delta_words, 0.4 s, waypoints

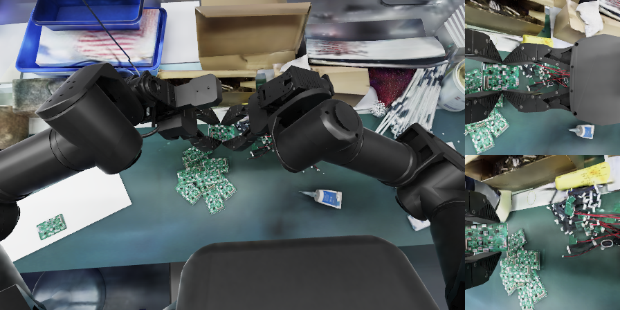R -11 641 226, -55 83 1, 9 7 -99, 43. L -44 622 222, 41 90 11, 9 8 -99, 43. Camera 777, 0 97 26, 100 0 0

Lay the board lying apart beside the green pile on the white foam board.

R near 1 tipaway 0 open 20 L down 1 tipaway 0 close 14
